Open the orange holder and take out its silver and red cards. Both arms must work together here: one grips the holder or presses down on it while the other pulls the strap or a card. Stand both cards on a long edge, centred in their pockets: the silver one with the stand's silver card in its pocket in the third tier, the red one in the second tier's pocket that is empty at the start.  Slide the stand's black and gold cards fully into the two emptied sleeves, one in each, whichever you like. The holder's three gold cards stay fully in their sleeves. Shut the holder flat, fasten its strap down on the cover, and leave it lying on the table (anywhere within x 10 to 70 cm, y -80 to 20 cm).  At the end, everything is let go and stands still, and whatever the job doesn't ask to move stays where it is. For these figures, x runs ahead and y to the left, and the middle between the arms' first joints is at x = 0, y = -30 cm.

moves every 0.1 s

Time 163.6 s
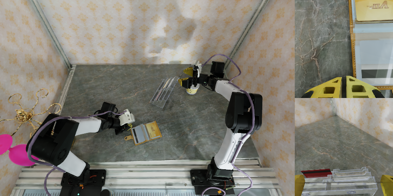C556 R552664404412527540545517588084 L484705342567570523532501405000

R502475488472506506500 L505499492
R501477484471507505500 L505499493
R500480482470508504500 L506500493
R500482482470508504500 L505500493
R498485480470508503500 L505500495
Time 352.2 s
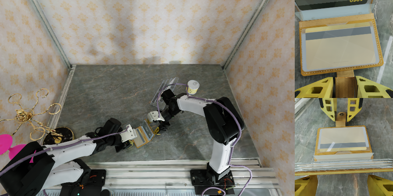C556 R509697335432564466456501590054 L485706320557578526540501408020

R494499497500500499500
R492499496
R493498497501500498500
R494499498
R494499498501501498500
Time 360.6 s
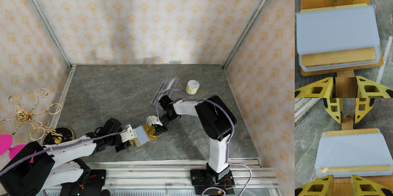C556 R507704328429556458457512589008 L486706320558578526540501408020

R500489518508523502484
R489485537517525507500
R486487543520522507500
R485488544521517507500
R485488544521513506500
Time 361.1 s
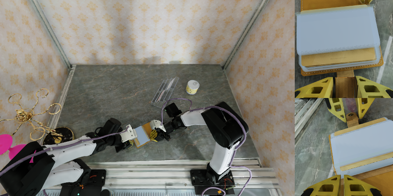C556 R510705323420551468474519595000 L486706320558578526540501408020

R485490542521511505500
R485492541521510505500
R485492541522509503500
R486492541522508502500
R486493541522508501500
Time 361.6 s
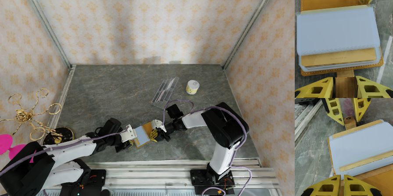C556 R509705324417547470476520595000 L486706320558578526540501408020

R486493541522507500500
R486493541523507500500
R486493541523507500500
R486493541523507500500
R486493541523507500500
R490493531517505500500
R495494522512503500500
R499495512506502500500
R503496503501500499500
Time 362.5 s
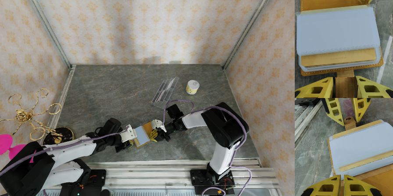C556 R509704324417546469476520595000 L486706320558578526540501408020

R504490505
R505485507
R505481512504502498500
R504476518508503498500
R499478526514503499500
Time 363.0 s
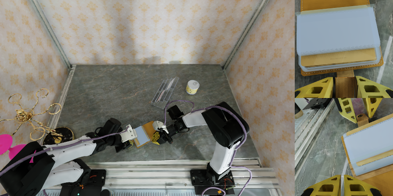C556 R512704318419544461475533591000 L486706320558578526540501408020

R493479534520503500500
R488480543526504502500
R484480550531504503500
R483477552531504505500
R481478555534504505500
R480478558535504506500
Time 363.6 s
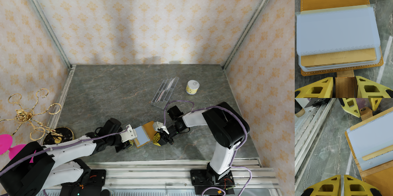C556 R513704317421546460476537590000 L486706320558578526540501408020

R479477560537504506500
R478477562538504506500
R477478565539505506500
R476478567540505506500
R477478566540505506500
R477477566540505506500
R477477566540505506500
R477477566539505506500
R477477566539505506500
R477477566539505506500
R477477566539505506500
R478477566539505506500
R478477566539505506500
R478477566539505506500
R478477566539505506500
R478477566539505506500
R478477566539505506500
R500500500500500500500
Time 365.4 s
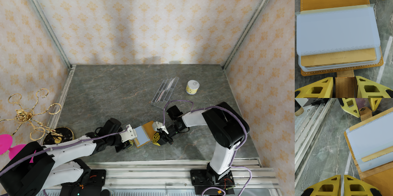C556 R513704317421547460476536590000 L486706320557578526540501408020

hold
R499500504
R498499514510501499500
R497502519514501497500
R496503523517501497500
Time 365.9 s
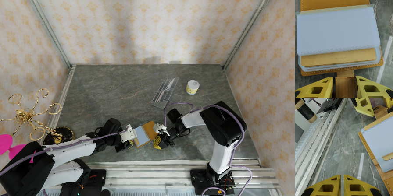C556 R514703312421539453474548584000 L486706320557578526540501408020

R495503525518501497500
R495503525518501497500
R495503525518501497500
R495488525518501497500
R495473525518501497500
R495459525519501498500
R492445528521501501500
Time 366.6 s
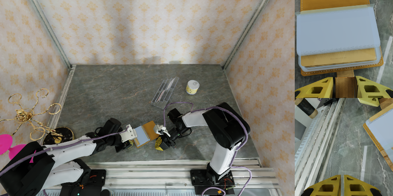C556 R517701310425545451479553582000 L486706320557578526540501408020

R487433533522501507500
R486428533522501509500
R487443529520501509500
R488458526519501509500
R489469525519501509500
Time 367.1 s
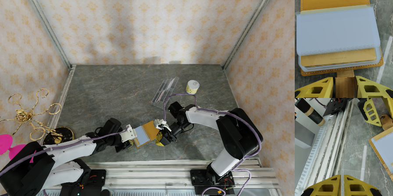C556 R516689311426547451479553582000 L486706320557578526540501408020

R488471528521501510500
R486471529522501511500
R486471530522501511500
R486472528521501511500
R489478524518501510500
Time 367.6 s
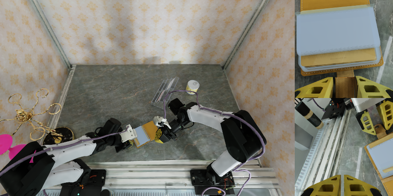C556 R515684314424548456478545587000 L486706320557578526540501408020

R492488517513501507500
R495496512509501504500
R496499508506500503500
R497499506504500502500
R498498503
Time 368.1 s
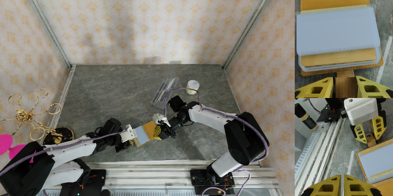C556 R513683317422549460476536590000 L486706320558578526540501408020

R499499501
hold
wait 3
R498505507504499500500
R496510513508498499500
R494516519512497499500
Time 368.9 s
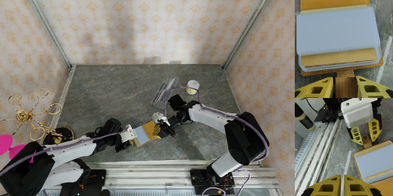C556 R512682320422550463476531592000 L486706320558578526540501408020

R494523521513496498500
R494529521513496497500
R494529522514496497500
R496523516511497498500
R496521515510497498500
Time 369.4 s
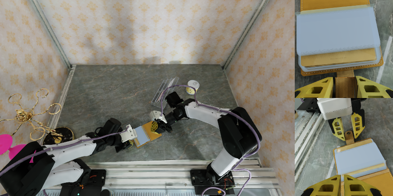C556 R510687328424557469474516595000 L486706320558578526540501408020

R496521513509497498500
R496522514509496498500
R497520509506497498500
R497518507505497498500
R498517506505497498500
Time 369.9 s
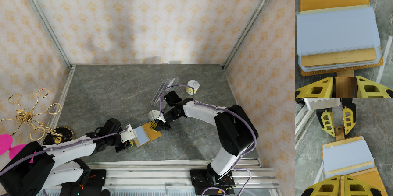C556 R509690332424560473472508596000 L486706320558578526540501408020

R497518507505497498500
R497519506505497498500
R497519506504497498500
R497519505504497498500
R497517503503497498500
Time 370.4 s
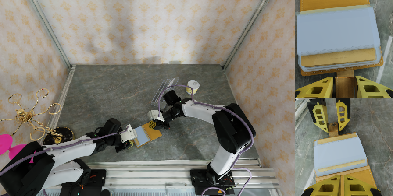C556 R508692335425562476471502596000 L486706320558578526540501408020

R498515501501497498500
R498513500
R499513499
R500513497
R500514496499498498500
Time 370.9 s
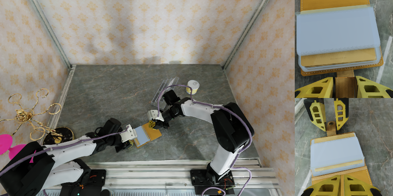C556 R508693336426563476470501595000 L486706320558578526540501408020

R500512497
R500507498
R500504499
R501502499
hold
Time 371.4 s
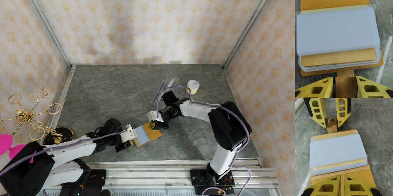C556 R507695335427563475469501595000 L486706320558578526540501408020

R501502498
R501501498
R501502498
R501502498
R501502498
R501502498
R501502498
R501501498
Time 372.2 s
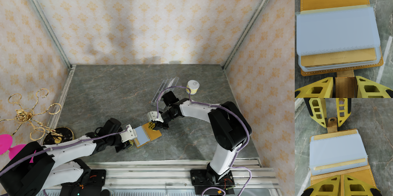C556 R507696335427563475469501595000 L486706320558578526540501408020

hold
hold
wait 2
R499505500
R497510499
R496514498
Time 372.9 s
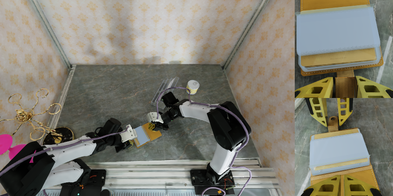C556 R507698334427563475468501595000 L486706320558578526540501408020

R496514499
R497511501
R496508502
R495508501
R495508500
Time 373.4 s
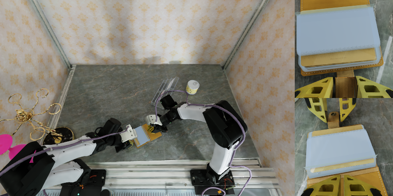C556 R506702333427563475468501595000 L486706320558578526540501408020

R495509500
R497506502
R498503502
R499501502
R500501502
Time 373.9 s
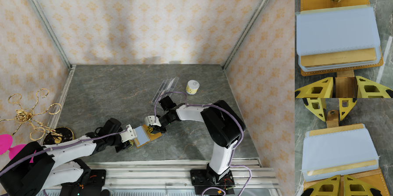C556 R505703333427563475468500595000 L486706320558578526540501408020

hold
hold
R498501501
R497502500
R496502499
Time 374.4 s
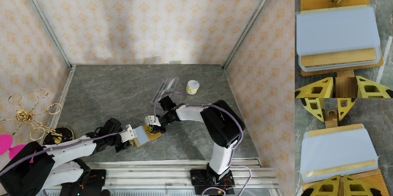C556 R505704333427563475469501595000 L486706320558578526540501408020

R496502498
R496501498
R495501497
R495501497
R494500497
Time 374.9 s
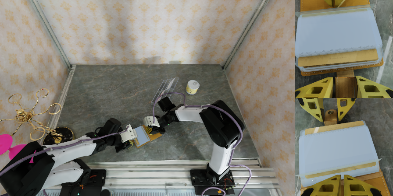C556 R504704333427564476469501595000 L486706320558578526540501408020

R494500497
R494499497
R495500497
R497500498
R498500498
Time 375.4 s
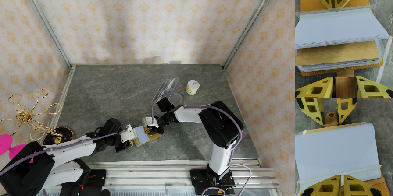C556 R502704332427564476469501595000 L486706320558578526540501408020

hold
hold
R504497502
R510493505
R517483509501498495500
R523471511503495489500
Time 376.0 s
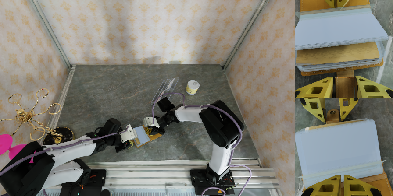C556 R504704332429566475468503595000 L486706320558578526540501408020

R520467513507493484500
R518469509511491480500
R519475502511490476500
R519478499512490473500
R518477498512489473500
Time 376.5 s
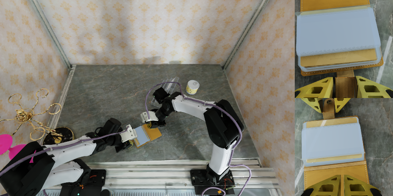C556 R506696337448583478460500592000 L486706320558578526540501408020

R520479499512489472500
R520484499499513474500
R520491499487536477500
R519497498477556479500
R514496499474566481500
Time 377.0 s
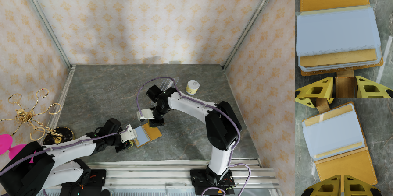C556 R509693337466592482487514598000 L486706320558578526540501408020

R510495500473571482500
R508494501473574482500
R508494501472575482500
R508494501472576482500
R507494502473576483500
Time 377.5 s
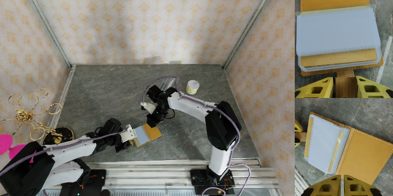C556 R511693336468593480568537563000 L486706320558578526540501408020

R507494502473576483500
R507494503473576483500
R507494503473576483500
R507494503473576483500
R507494503473576482500
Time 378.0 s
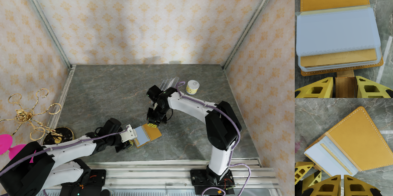C556 R510693335467592479592527472000 L486706320558578526540501408020

R507494503473576482500
R508494503473577482500
R505498501484557482500
R503501500494536482500
R502503499502518483500
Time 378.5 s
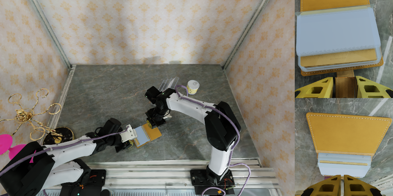C556 R508693333469593480554500416000 L486706320558578526540501408020

R503501502503510487500
R506501505505507487500
R506501506506505487500
R505501505507503486500
R505502502506502486500
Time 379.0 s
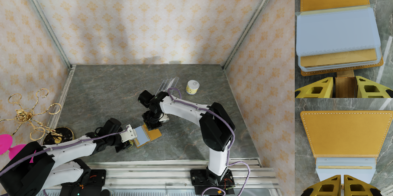C556 R506696332479597486550499413000 L486706320558578526540501408020

R508500503505502488500
R510498505504502490500
R511495505503502492500
R510494505502502493500
R510494504502501494500
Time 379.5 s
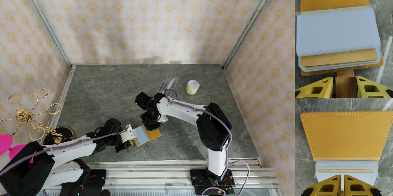C556 R506697332484598489549499413000 L486706320558578526540501408020

R510494503502501494500
R509496502501501495500
R507497501500500497500
R504498500
R502499500
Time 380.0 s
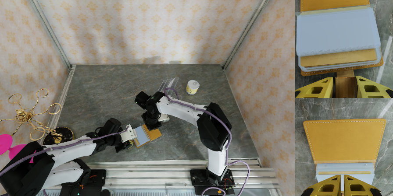C556 R508696333488599490548497412000 L486706320558578526540501408020

hold
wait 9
R496510499
R494518497
R494522497
R496524496
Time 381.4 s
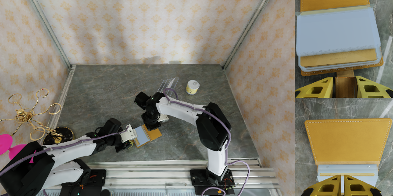C556 R507698333487599491548498412000 L486706320558578526540501408020

R498523494
R498521495
R499520495
R497517493
R495515492
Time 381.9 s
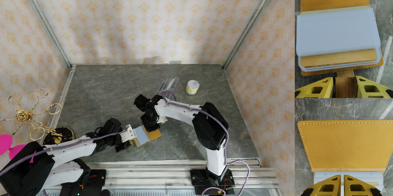C556 R506702333487599491549499413000 L486706320558578526540501408020

R495512492
R496511492
R496510494
R496509494
R495509495
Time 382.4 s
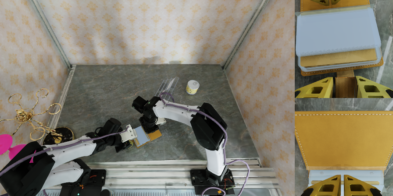C556 R505703331488599491550498413000 L486706320558578526540501408020

R494508495
R494508495
R494506496
R494505497
R495505498
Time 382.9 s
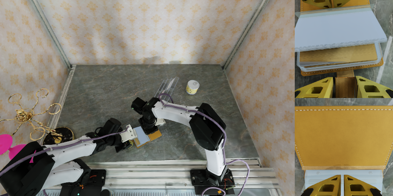C556 R504704330489599490550497413000 L486706320558578526540501408020

R495505499
R496505499
R496504499
R497503499
R498502500
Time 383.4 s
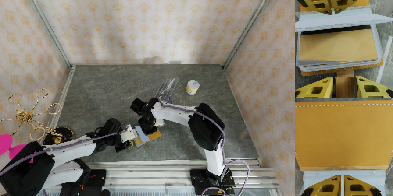C556 R503705330489599490548497413000 L486706320558578526540501408020

hold
hold
L500500500500500500514
L500500500500500500514
L500500500500500500511
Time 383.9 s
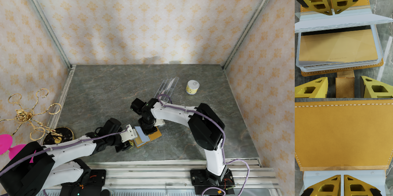C556 R503705330489599490548497412000 L486706320558578526540501408032

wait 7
R506499502 L499494499
R510498504 L498488498
R511498505499500502500 L502483501501497497500
R511498504498499504500 L504484503502495494500
R511497504497499505500 L504490503501494494500
